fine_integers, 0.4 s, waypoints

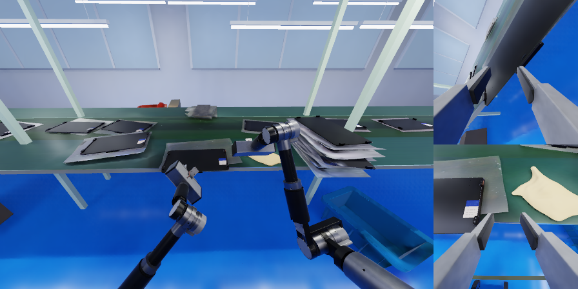R 709 -140 101, 69 4 -72, 5 -100 0, 35. L 649 129 55, 93 9 -36, -24 -58 -78, 35. Base. Camera 136 -1 510, 85 0 -53, 0 -100 0
70885,-13951,10106,-28975,-810,-11637,3464,64934,12900,5497,-19852,9381,-12982,3460,0,0,0

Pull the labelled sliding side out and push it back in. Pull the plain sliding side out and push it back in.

73344,-10591,8339,-29396,-966,-10602,3400,68681,19290,6464,-25629,4622,-11918,3327,-1,2,2
